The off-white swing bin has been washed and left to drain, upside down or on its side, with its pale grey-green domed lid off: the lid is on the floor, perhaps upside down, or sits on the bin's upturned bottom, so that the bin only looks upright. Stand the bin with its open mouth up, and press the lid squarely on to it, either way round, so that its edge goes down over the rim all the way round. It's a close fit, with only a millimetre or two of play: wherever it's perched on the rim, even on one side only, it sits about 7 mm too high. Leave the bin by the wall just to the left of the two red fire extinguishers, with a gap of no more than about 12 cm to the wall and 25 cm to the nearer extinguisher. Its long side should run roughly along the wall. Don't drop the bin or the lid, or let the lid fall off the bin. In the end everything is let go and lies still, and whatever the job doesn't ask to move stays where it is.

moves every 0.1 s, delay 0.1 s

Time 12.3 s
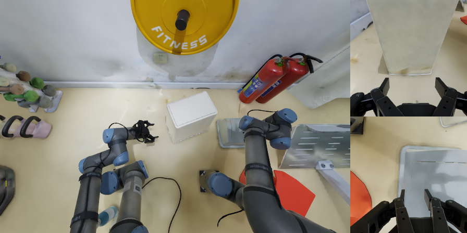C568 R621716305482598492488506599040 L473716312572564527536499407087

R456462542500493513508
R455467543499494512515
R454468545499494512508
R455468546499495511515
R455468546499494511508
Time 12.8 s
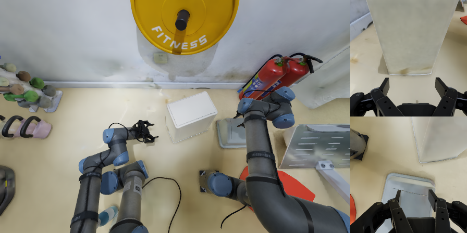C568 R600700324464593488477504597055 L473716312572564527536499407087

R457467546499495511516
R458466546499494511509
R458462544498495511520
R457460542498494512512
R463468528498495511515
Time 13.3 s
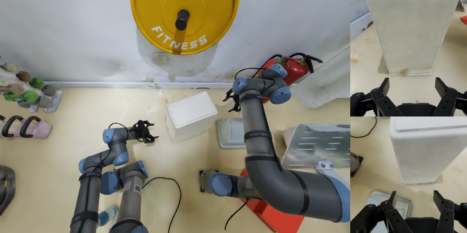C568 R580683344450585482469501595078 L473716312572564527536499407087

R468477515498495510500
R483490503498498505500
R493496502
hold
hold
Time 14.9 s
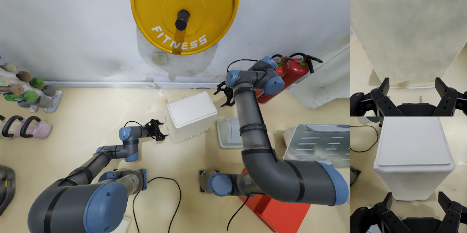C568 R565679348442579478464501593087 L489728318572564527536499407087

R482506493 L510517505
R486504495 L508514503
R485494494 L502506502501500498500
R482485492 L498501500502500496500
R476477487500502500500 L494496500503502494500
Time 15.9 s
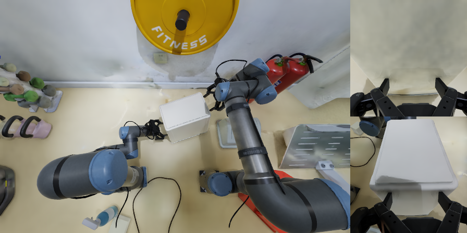C568 R544668337441579483472501596087 L489731320581554523527499404088

R467481484501508500500 L486489507502508493500
R466482486500508501500 L487489507502508493500
R463483488500508501500 L485490507502508493500
R461483489500508501500 L484490507502507492500
R458484491500506500500 L483492506502506492500
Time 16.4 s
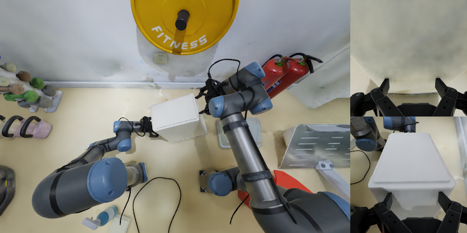C568 R529660330439579491486500599087 L482727322589544513514499401088

R457485492500505500500 L483494505502505492500
R462489495 L486497503501503493500
R468491496 L488499502501501494500
R477494497 L492501501501500496500
R479495498 L493502501501500497500
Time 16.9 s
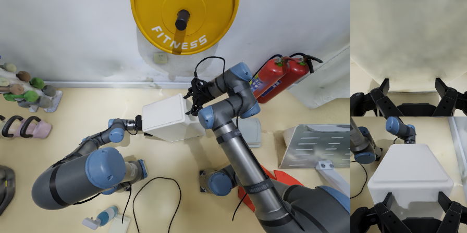C568 R512655327439579494491500600087 L476725324594533508509500400088

R484496498 L487495500
R485497499 L479487499
R487497499 L462470498
R487497499 L452459497
R488497499 L447445497
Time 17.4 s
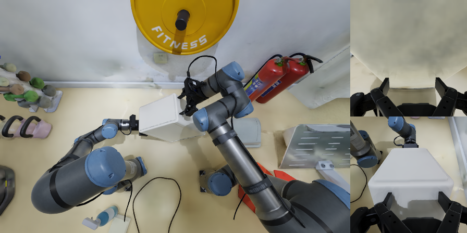C568 R505654327439579494491500600087 L466719323595531508509500400088

R487497499 L450440497
R487497499 L461450498
R486497499 L470464498
R484497498 L482487498
R480497498 L485499499
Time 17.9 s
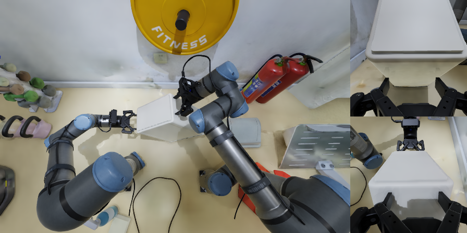C568 R499653326439579494491500600087 L448698321595531508509500400088

R472498497 L486511499
R466498498 L483514499
R466498497 L481517498
R471498498 L480519498
R487498497505499501500 L479525498
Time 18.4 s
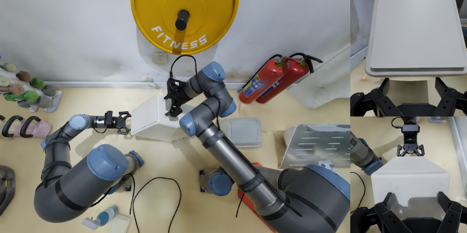C568 R487652325439579494491500600087 L441703321595531508509500400088

R499498497509498502500 L479531499500500501500
R512496495517496504500 L481537498500500502500
R514495495522494505500 L483540498499500503500
R516494494526493506494 L486541498499500504500
R516494494526493506494 L489541499499499504500
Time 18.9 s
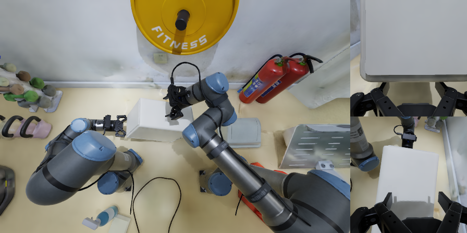C568 R488651324435575508486478597087 L432718320594534508508500400088

R516494494526494506492 L490542499500499504500
R516494494526494506500 L490544499500500503500
R516495494525494506495 L489543499500500503500
R516495494525493506500 L489541499499500503500
R515496494525493506495 L491536499
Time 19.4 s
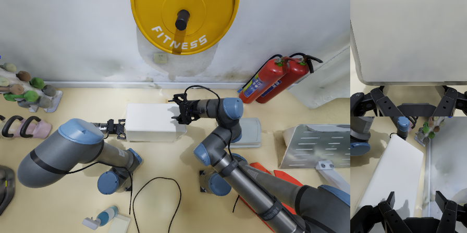C568 R495649321426560529482440578078 L427737320591540508509500400088

R514497494526494506500 L493533499
R513498495526494506495 L489526499500500501500
R512500496526494506500 L482521498
R512502496525493506494 L466511497
R511505495525494506500 L454505496
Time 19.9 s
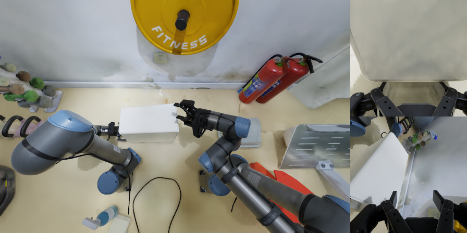C568 R501648319417538542483413545071 L421750319591542508509500400087

R512521495522494505490 L457500497
R512538494519495504493 L468500497
R508549497514496503489 L485500499
R503548498513497503495 L494501500
R499546500511497503491 L494497500
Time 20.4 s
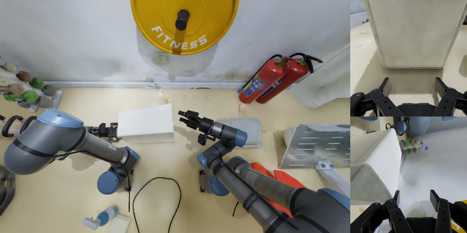C568 R506661317412518543488402515059 L407750318591542508509500400087

R500545499511497502495 L488493499
R500535500509498502493 L482489498
R500527500507498501500 L482489498
R500513500503499501500 L488493499
R500506499 L494497500
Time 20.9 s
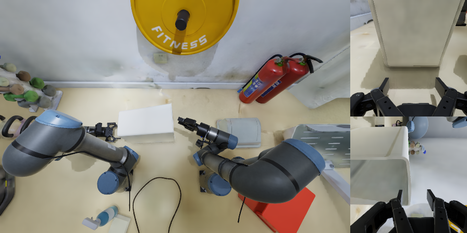C568 R506678317410508542491400500050 L402747317591541508509500400087

hold
hold
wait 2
R495502502
R491504505
R482507509
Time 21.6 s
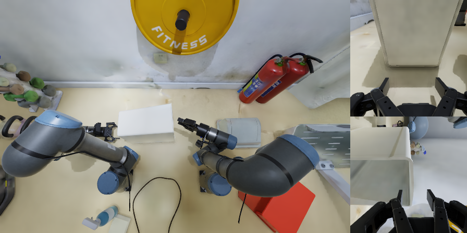C568 R505679317410508542491400500050 L401747317591542508509500400087

R477507512
R472506513
R473504514
R477502511
R483501509
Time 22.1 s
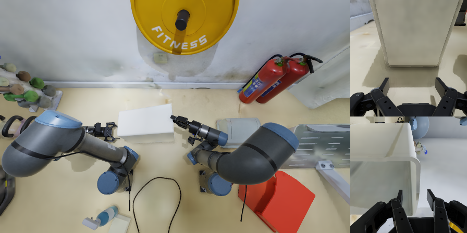C568 R495681322410508542491400500050 L401747317591542508509500400087

R491501504500500500460
R496501502500500500460
R499501500500500500460
R500500500500500500468
R500500500500500500484
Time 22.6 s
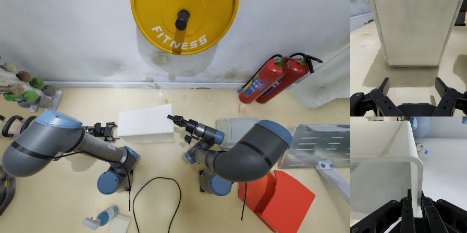C568 R491682324410508542491400499012 L401747317591542508509500400087

R500500500500500500492
R500500500500500500494
R500500500500500500494
R500500500500500500494
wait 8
R503496503501500498494
R506491505501500495494
R511479510501500492494
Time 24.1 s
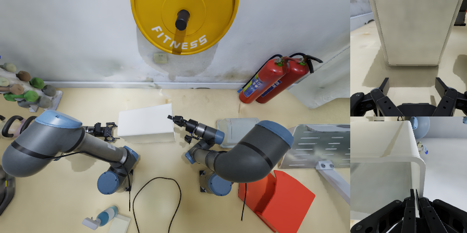C568 R492681325410509542489401499006 L401747317591542508509500400087

R513471511501500490494
R515464515502500489494
R516464515502500488494
R517463518502500488494
R519463518502500487494
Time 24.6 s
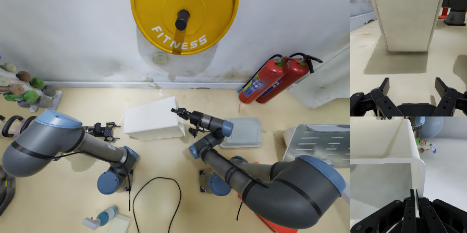C568 R498669331413524542473404498006 L401747317591542508509500400087

R520462521502500486494
R522462523502500485494
R524464527502500483494
R527466530502501481494
R531471536502501477494
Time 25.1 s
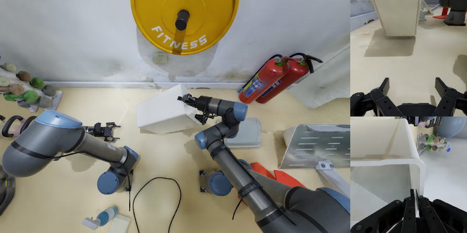C568 R508653341421544543450413496006 L401747317591542508509500400087

R534474540503501475494
R535484544503501473494
R534491544502502472494
R533503543502502472494
R532508541502502472494
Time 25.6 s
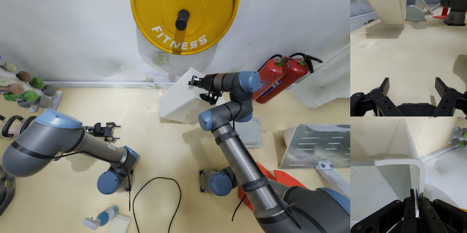C568 R523646360446570546419441496006 L401747317591542508509500400087

R529521537502502472494
R527526535501502472494
R525538530501502472494
R524543528501502472494
R523550519500503475494
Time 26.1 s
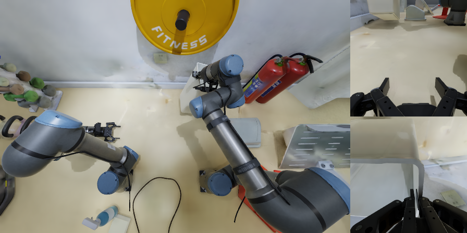C568 R536658376483585549402482498006 L401747317591542508509500400087

R524552514500503478494
R517540505500502488494
R509525502501501495494
R502509499500500500536
R501504500500500500536
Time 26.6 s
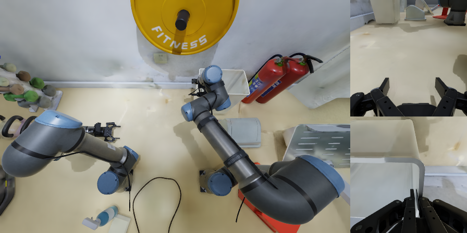C568 R543675381505586550400505501006 L401747317591542508509500400087

R501500501500500500536
R500500501500500500523
R500500500500500500511
hold
hold
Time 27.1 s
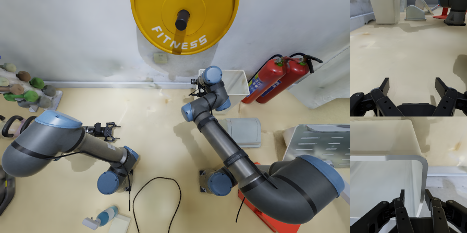C568 R543676381505586550400505501041 L401747317591542508509500400087

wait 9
R500488493 L501488502502500503500
R499477486 L502475503503500506500
R500460470499505501500 L518459511506500509500
R502453460497509502500 L532453518507500509500
R516464446495519505500 L547453524508501507500
R529482441493525507500 L551457525507502505500
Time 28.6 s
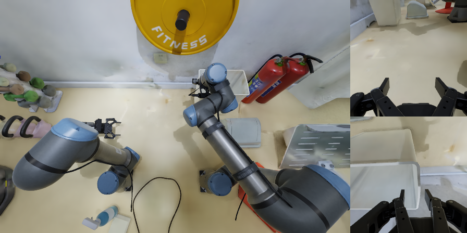C568 R544662369507588547400503509041 L408732322586550512508509401087

R543505441492529508500 L556462526507502502500
R548513446491527507500 L557464526507502502500
R553524452492525507500 L557465526506503500500
R554526455492523506500 L557465526506503500500
R556531458493522506505 L556464526506503498500
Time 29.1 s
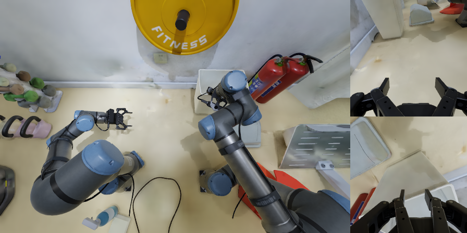C568 R564665344513594532412496548041 L433715334584552514504519402087

R556531460493521505505 L557463525507503498500
R556533461493521505507 L556462525506504497500
R556534462493520504500 L556461525507504496500
R556536463493520504500 L554460525507504495500
R556537465493520504500 L554459524507504494500
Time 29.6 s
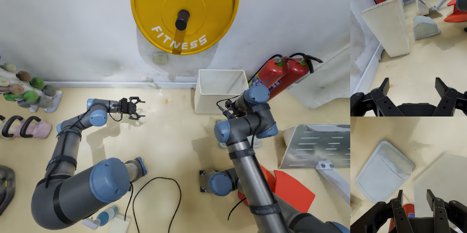C568 R590680327514598516433497574049 L458698346587547515500530404087

R555538465493521505500 L553457524506505494500
R554539465493521505500 L553456523507505493500
R552541465493522505505 L551455523507505492500
R551543466492523505505 L551455523508505491500
R546548467491527505507 L550454524508505489500
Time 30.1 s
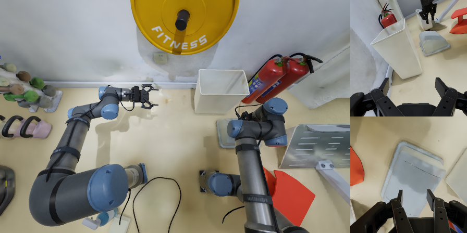C568 R614698311509600501461502592051 L481678357592536513497541409087

R542551468490529505500 L550454523508505488500
R526544478491525504500 L541462519506504490500
R514534486493519503500 L532471514505504492500
R503517495497510502500 L516486507503502496500
R502508497499504501500 L507495503
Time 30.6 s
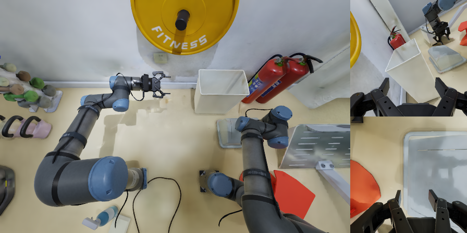C568 R628716301501599487496513599056 L499660366597521510498551414087

hold
hold
hold
hold
R501506499
R501512498
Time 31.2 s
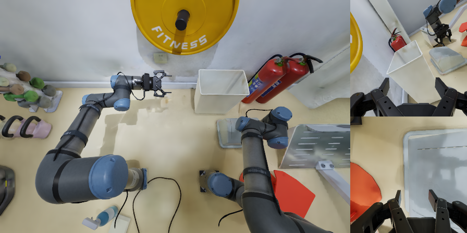C568 R628717300500599486498514599056 L500660366598520510498552414087

R502523495
R502530494
R502535493500501500500
R502534494
R501534494
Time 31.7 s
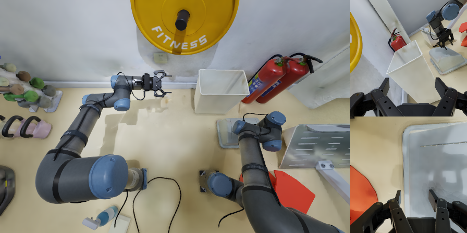C568 R629729298500599486498514599056 L500660366598520510498551414087

R501534494
R500528495
R501521496
R500511498499500500460
R500505499499500500460
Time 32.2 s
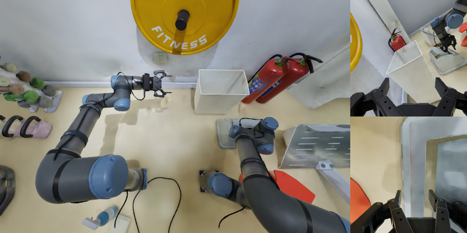C568 R629741296500599486498514599055 L500660366598520510498551414087

R500500500500500500460
R500499501500500500461
R500499501500500500477
R500500501500500500477
R501500501501500500477
